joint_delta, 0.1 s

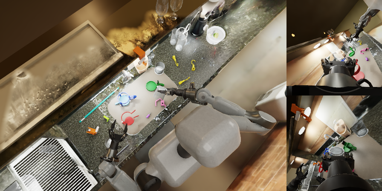R joints 53 -43 -113 139 105 -22 3, 354 -202 143, 74 53 -41, 5 -65 -76, 75. L joints 96 -70 -60 -128 -10 -26 59, 329 161 210, 60 -80 0, -61 -45 -65, 89. Camera 132 133 1272, 23 -18 -96, -62 -79 0

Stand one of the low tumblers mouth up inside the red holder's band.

R513507494500532502511459 L480502523500522485500500
